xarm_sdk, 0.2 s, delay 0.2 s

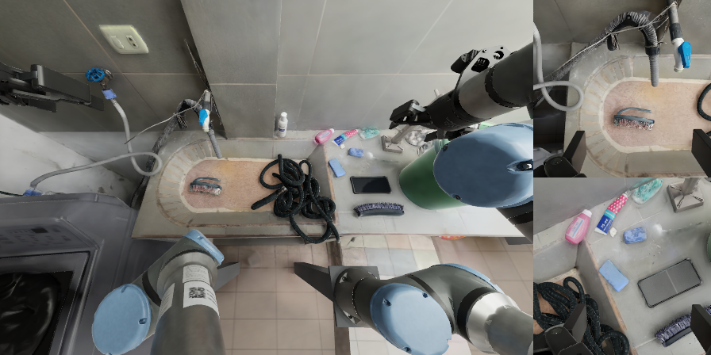R 418 -382 390, 35 -12 -93, -42 -91 -4, 87. L 375 357 517, 46 -2 -89, 1 -100 3, 87. Camera 120 -1 750, 41 0 -91, 0 -100 0
right.set_servo_cartesian([418.4, -382.4, 390.5, -177.4, -21.8, -25.6])
right.set_gripper_position(844)
left.set_servo_cartesian([374.7, 356.9, 517.2, 178.4, -27.5, 1.3])
left.set_gripper_position(848)

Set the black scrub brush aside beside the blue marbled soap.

right.set_servo_cartesian([399.6, -427.4, 234.4, -177.1, -15.8, -54.9])
